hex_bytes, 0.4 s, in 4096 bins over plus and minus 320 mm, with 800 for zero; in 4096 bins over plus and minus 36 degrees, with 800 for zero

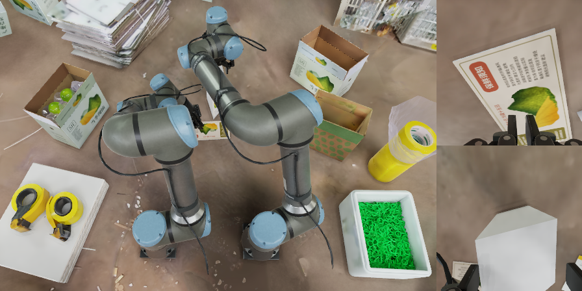R -13 1055 907, 0 100 1, 98 0 20, 87. L -89 1220 740, 48 87 -13, 27 0 96, 13. Camera 1269, -1 89 46, 100 1 0

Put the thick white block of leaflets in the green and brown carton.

7FE804871800800800003800800800800800800FF6
